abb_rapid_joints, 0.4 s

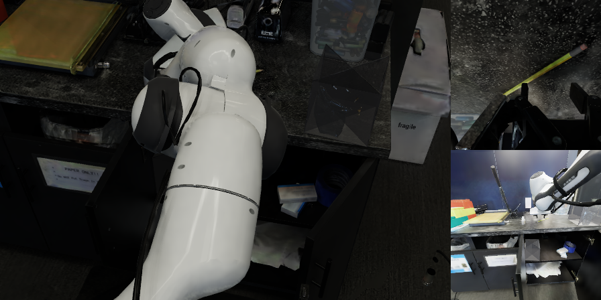R joints 4 66 23 -55 -63 137 63, 868 204 419, 54 -20 -82, 24 97 -8, 60. Camera -192 -103 1228, 68 18 -71, 26 -97 0
MoveAbsJ [4.3,65.7,23.2,-55.0,-63.1,137.1,62.7], vmax, fine, tool0;
g_MoveTo 59.5;

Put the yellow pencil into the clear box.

MoveAbsJ [7.3,70.1,21.3,-49.4,-63.1,133.5,65.6], vmax, fine, tool0;
g_MoveTo 60.0;
